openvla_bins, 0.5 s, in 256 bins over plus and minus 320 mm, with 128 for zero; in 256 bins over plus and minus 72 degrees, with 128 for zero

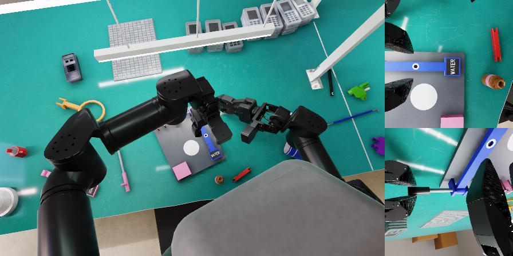R 98 -108 885, -78 -32 54, -22 -67 -71, 15. L 53 15 818, 9 44 89, -90 42 -12, 43. Camera 861, 0 -27 -96

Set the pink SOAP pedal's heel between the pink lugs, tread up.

128 128 128 128 128 128 0 86 144 121 118 127 114 122
